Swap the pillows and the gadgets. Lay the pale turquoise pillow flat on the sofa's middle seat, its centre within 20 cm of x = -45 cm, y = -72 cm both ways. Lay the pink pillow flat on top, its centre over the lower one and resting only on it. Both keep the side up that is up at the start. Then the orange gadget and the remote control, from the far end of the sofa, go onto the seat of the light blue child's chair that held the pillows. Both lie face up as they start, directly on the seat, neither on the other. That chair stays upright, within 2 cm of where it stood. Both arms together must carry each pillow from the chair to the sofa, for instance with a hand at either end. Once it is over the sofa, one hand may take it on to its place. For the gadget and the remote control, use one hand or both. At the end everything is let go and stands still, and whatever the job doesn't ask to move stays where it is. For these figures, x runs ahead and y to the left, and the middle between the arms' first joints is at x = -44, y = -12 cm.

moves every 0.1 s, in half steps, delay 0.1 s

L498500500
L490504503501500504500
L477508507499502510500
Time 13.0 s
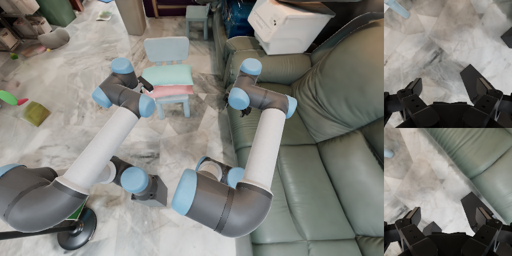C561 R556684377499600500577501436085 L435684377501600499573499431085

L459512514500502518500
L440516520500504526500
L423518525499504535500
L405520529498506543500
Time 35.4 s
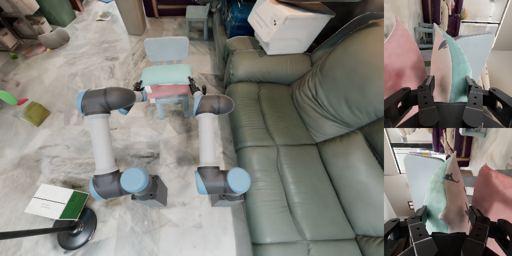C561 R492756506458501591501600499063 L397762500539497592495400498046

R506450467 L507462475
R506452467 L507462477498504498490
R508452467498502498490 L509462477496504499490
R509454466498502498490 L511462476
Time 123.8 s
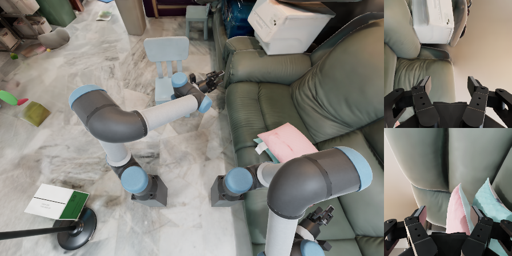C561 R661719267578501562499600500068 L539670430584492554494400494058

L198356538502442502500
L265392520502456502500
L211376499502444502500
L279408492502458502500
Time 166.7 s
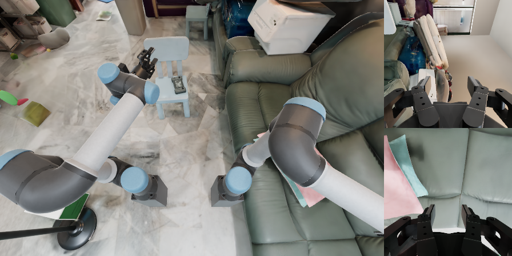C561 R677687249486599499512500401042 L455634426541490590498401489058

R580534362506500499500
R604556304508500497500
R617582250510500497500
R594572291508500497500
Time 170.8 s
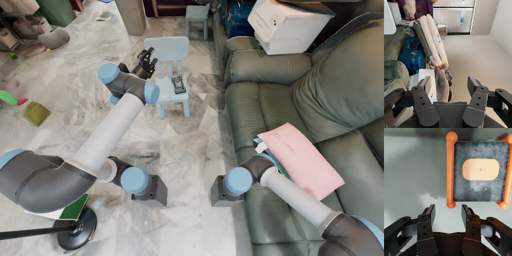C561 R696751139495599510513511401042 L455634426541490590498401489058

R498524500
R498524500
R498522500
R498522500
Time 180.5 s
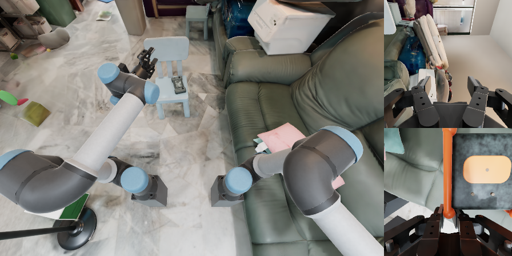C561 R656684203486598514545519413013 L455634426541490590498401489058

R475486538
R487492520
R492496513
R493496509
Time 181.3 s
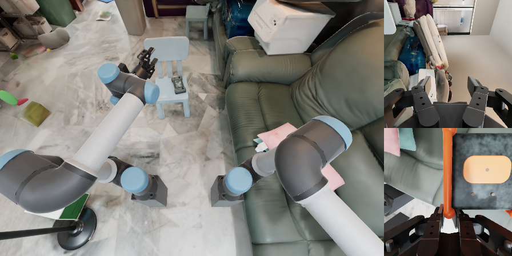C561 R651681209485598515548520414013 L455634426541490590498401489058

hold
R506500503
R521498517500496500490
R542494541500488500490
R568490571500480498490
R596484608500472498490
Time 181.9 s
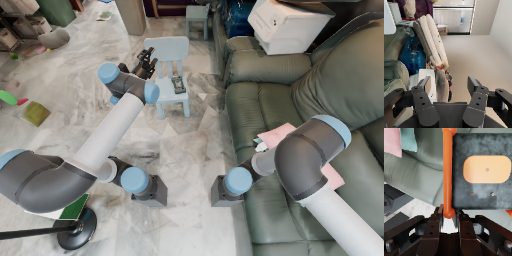C561 R653681212485598514549520415013 L455634426541490590498401489058

R619478645499462496490
R637474685499454496490
R644470726499448496490
R612476684499458496490
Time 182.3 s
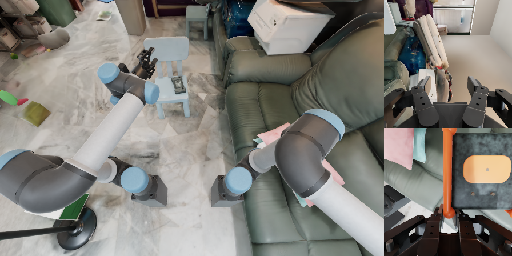C561 R666678228484598512562519424013 L455634426541490590498401489058

R610474715499454496490
R603470748499448496490
R581476703499458496490
R574472746499450496490
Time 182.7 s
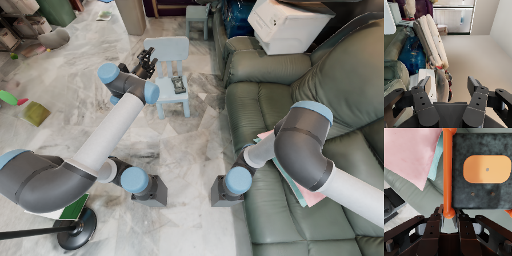C561 R680675254484598508576518437013 L455634426541490590498401489058

R562468786501442496490
R544476734501454496490
R528470779501446496490
R514478706501460496490
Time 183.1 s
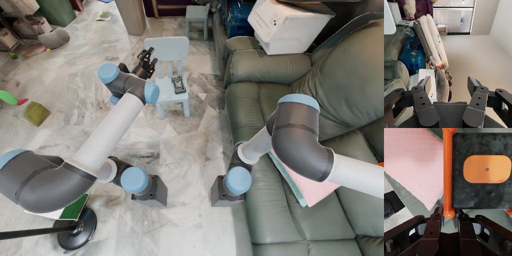C561 R687671284484599504588516455013 L455634426541490590498401489058

R499474753501452496490
R472468797501442496490
R473474746502452498490
R444470782504444497490
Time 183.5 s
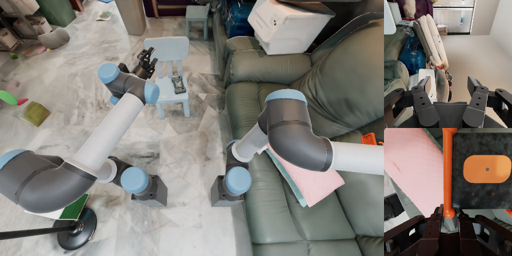C561 R687668314485599501595515474013 L455634426541490590498401489058

R452478709502460498490
R422474743504452497490
R390468770504444497490
R405474721504454497490
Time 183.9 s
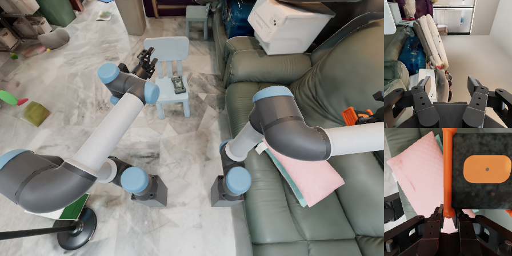C561 R681664344486599499599514494013 L455634426541490590498401489058

R372470742504448497490
R401480675502462498490
R371476693504456497490
R342474703504452497490
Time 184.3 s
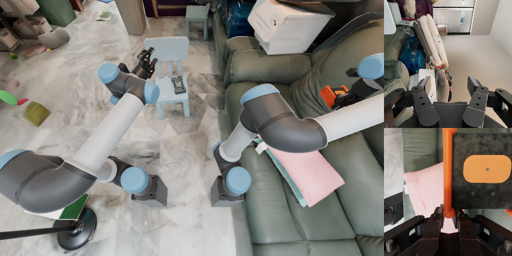C561 R667661371488599498598513515013 L455634426541490590498401489058

R369478663504462499490
R346476671504458499490
R333476662504456499490
R318476660504454499490
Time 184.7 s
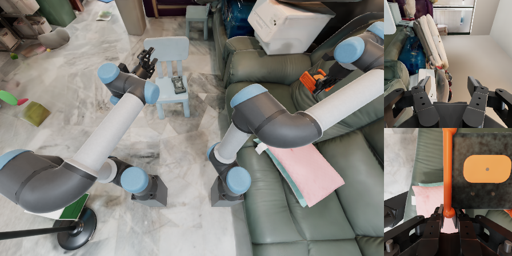C561 R650658392489599497594511532013 L455634426541490590498401489058

R314476647504456499490
R328478627502460500490
R354482599502468500490
R393488571502476500490
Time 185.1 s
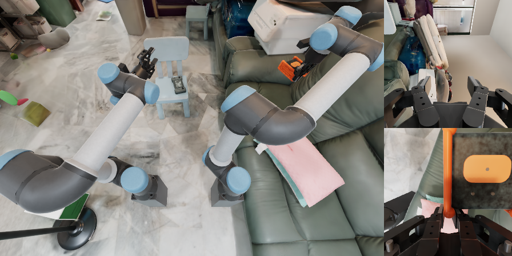C561 R628655410490599497586511549013 L455634426541490590498401489058

R432494546502486500490
R461498528500492500490
R482500517
R493500509
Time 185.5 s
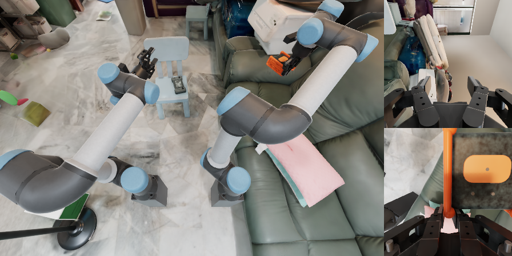C561 R617654416490599496582510556013 L455634426541490590498401489058

R499500506
R503502506
R503502504
R503502504
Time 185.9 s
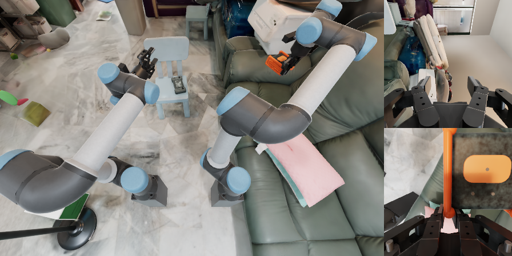C561 R617653417490599496582510557013 L455634426541490590498401489058

hold
hold
R499504510502498500490
R492516542502492500490
R478536590502484500490
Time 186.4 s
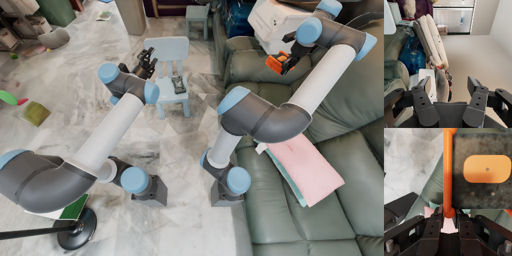C561 R617654417490599496582510557013 L455634426541490590498401489058

R456564651502474498490
R424598712502462498490
R430586681502468498490
R393616721501460496490
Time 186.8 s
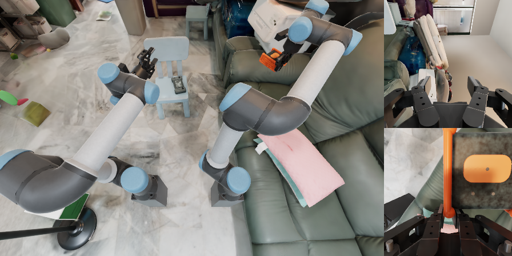C561 R613660433491600496576510564013 L455634426541490590498401489058

R412592666502470498490
R363630709503460495490
R389602659502468498490
R324650704503458495490
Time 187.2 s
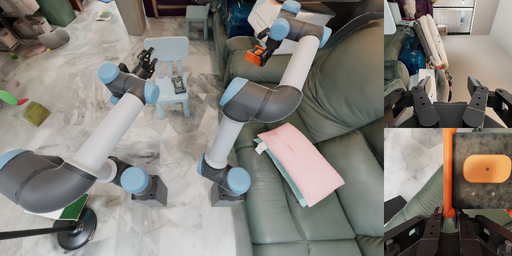C561 R601673456493600495566508574013 L455634426541490590498401489058

R358620655504468497490
R284672691503456495490
R324636645504466497490
R365604605502474498490
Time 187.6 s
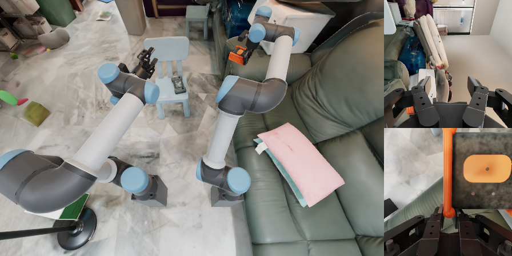C561 R582690478495600495554507584013 L455634426541490590498401489058

R297650625504466497490
R337618595502474498490
R242686620504460497490
R288652590502468498490
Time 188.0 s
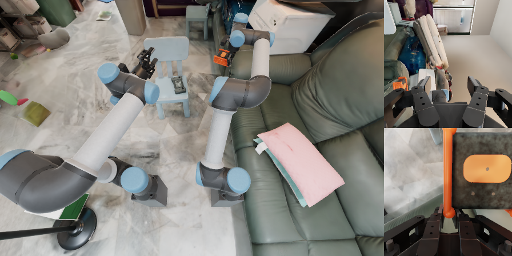C561 R561705492497600496543505590013 L455634426541490590498401489058

R335618565502474498490
R267666565504466497490
R317630546504474499490
R225694544504462499490
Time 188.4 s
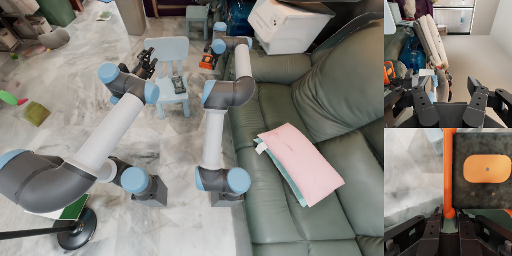C561 R536723502498600496531504595013 L455634426541490590498401489058

R280656530504470499490
R333618519502478500490
R279658504504470497490
R328622499502476498490
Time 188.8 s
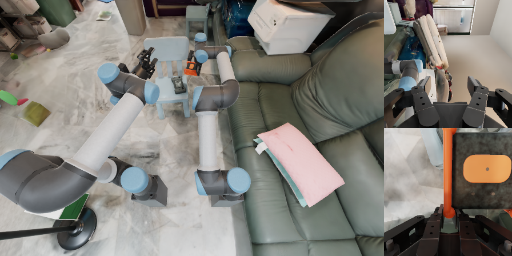C561 R510742506499600497519503598013 L455634426541490590498401489058

R259674481504468497490
R309638480502474500490
R272668461504470499490
R330626465502478500490
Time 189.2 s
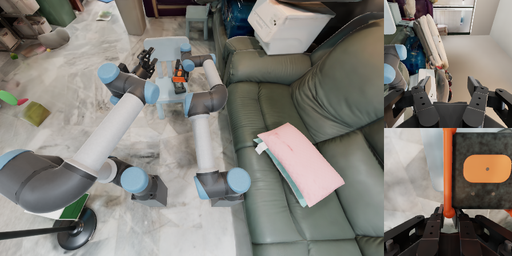C561 R485760505500600498507502600013 L455634426541490590498401489058

R314642451502474500490
R323636444502476500490
R349616448502480500490
R392584460502484500490
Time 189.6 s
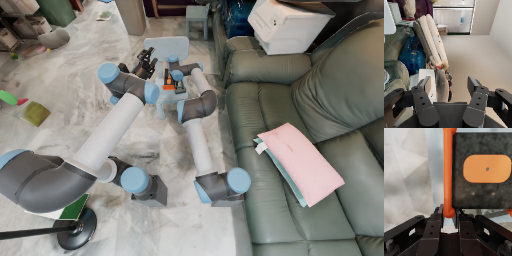C561 R463776500500600499497501600013 L455634426541490590498401489058

R434552475502490500490
R466528487
R483512494
R494506497
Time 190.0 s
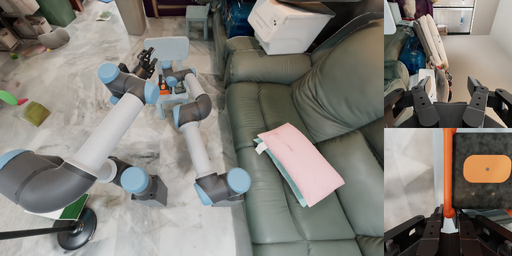C561 R453784496500600499492501600013 L455634426541490590498401489058

R496502499
hold
hold
hold
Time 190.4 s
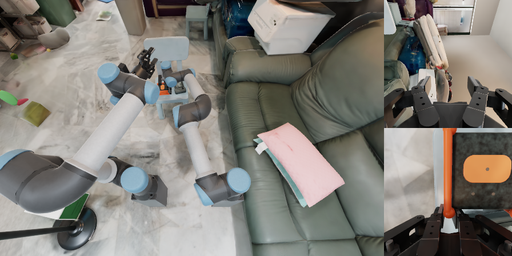C561 R452785496500600500491500600013 L455634426541490590498401489058

hold
R502510500
R502516500
R502522500
R502524502
R502524502
R502524502
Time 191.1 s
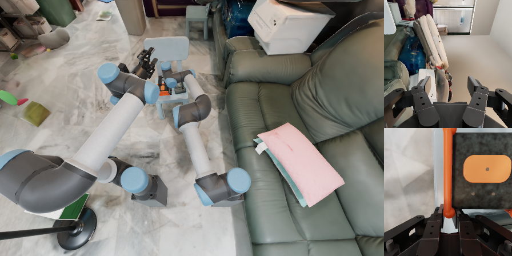C561 R452787496500600500491500600013 L455634426541490590498401489058

R500520502
R500518502
R500516502
R501514504
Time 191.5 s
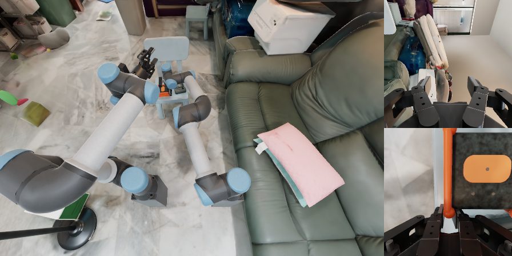C561 R452790496500600500491501600013 L455634426541490590498401489058

R501512504
R501510504
R501508504
R501508504
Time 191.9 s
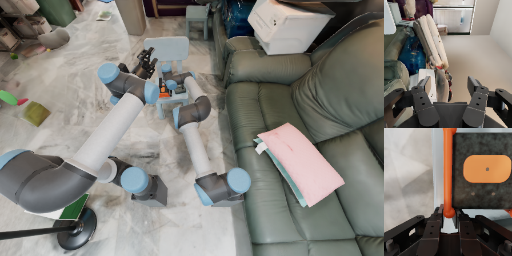C561 R452792496500600499491501600013 L455634426541490590498401489058

R501506504
R501504504
R501504504
R501504504
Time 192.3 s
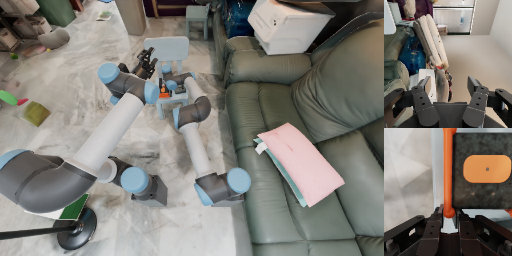C561 R452793496500600499491501600013 L455634426541490590498401489058

R500504502
R500506502
R500506502
R502506502
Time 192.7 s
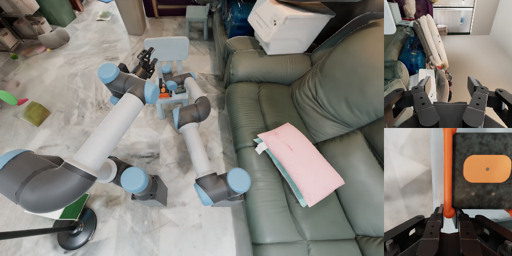C561 R452794496500600500491500600013 L455634426541490590498401489058

R502508502
R502506502
R500504502
hold
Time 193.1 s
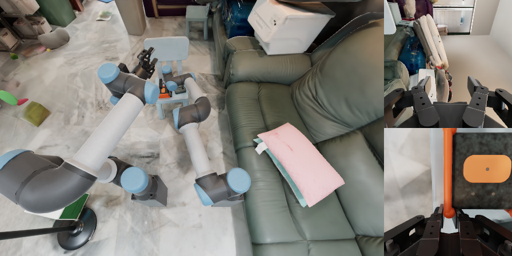C561 R452795496500600500491500600013 L455634426541490590498401489058

hold
hold
R502502500500500500515
R502502500500500500515
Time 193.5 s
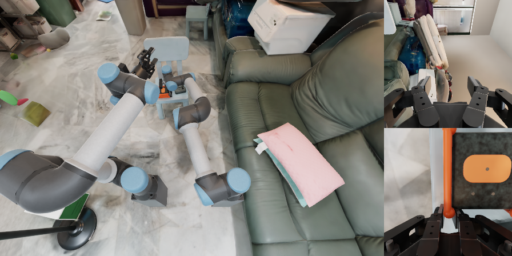C561 R452795496500600500491500600013 L455634426541490590498401489058

R502502500500500500515
R502502500500500500515
R502502500500500500513
hold
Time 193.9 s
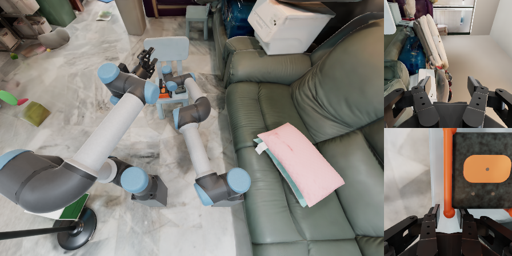C561 R452795496500600500491500600028 L455634426541490590498401489058

hold
hold
hold
R500496500
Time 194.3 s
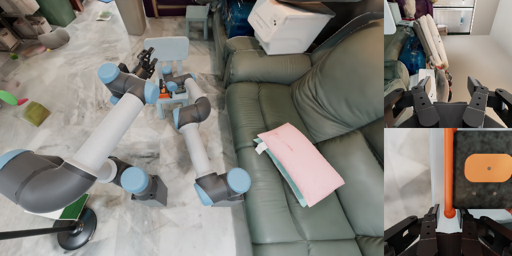C561 R452795496500600500491500600029 L455634426541490590498401489058

R500496500
R500494500
R500480502500500500523
R500468502500500500523
R503458504500500500523
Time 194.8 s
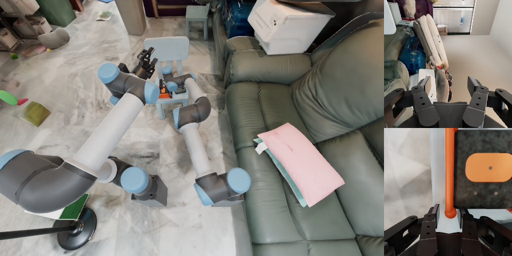C561 R452795496500600500491500600029 L455634426541490590498401489058

R504452501500500500523
R504450501500500500513
R506450501
R510450499500500500534
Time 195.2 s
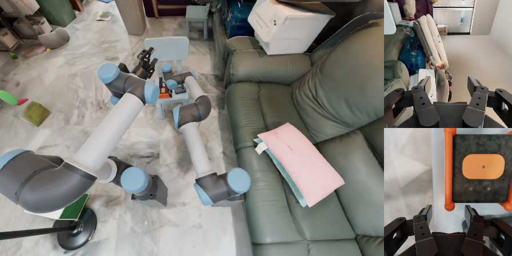C561 R453790496500600500491500600051 L455634426541490590498401489058

R514452496500500500534
R517452492500500500534
R519454491500500500534
R521454489500500500524
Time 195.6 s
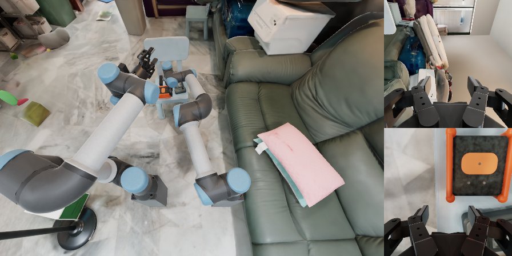C561 R454785496500600500491500600069 L455634426541490590498401489058

R523454489500500500508
R523454491
R521456491
R515466494
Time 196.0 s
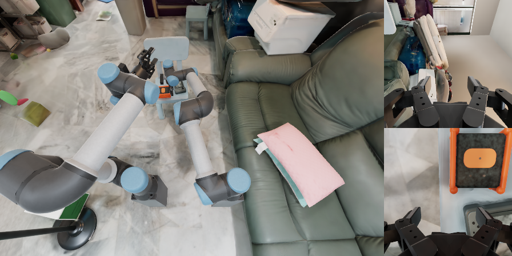C561 R457780494500600500491500600085 L455634426541490590498401489058

R510476497
R506486497
R502492500
R500494500
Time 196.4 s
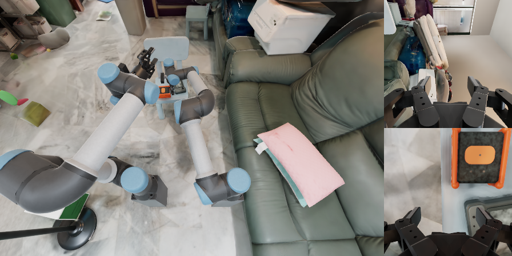C561 R458777493500600500491500600085 L455634426541490590498401489058

R500496500
R500496502
hold
hold
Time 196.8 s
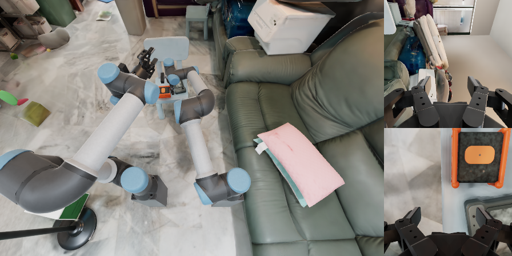C561 R458776493500600500491500600085 L455634426541490590498401489058

hold
hold
hold
hold
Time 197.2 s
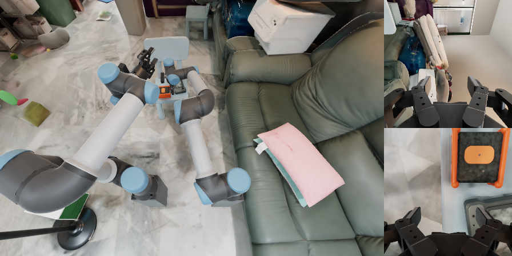C561 R458776494500600500491500600085 L455634426541490590498401489058

hold
hold
hold
hold
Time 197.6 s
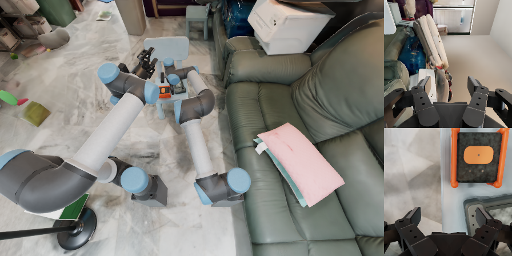C561 R458776494500600500491500600085 L455634426541490590498401489058

hold
hold
hold
hold
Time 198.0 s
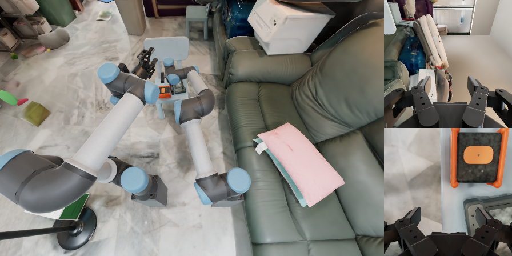C561 R458776494500600500491500600085 L455634426541490590498401489058

done
